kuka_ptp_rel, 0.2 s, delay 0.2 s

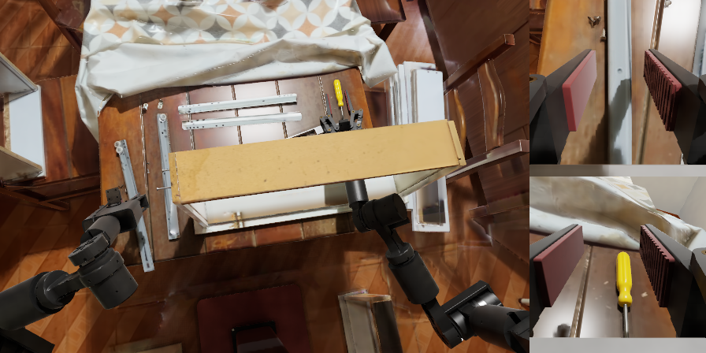R joints -89 96 91 -110 -39 43 32, 672 -280 83, 96 -11 -26, -3 -96 26, 44. L joints 52 77 -57 -112 -20 112 -75, 470 291 56, 40 4 -92, 14 -99 2, 37. Camera 259 60 994, 23 -12 -97, -15 -99 8

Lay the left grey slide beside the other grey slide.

R: GRIP(45.5)
L: PTP_REL {A1 0.73, A2 0.28, A3 0.57, A4 0.47, A5 0.88, A6 -1.04, A7 -0.20}
L: GRIP(38.8)
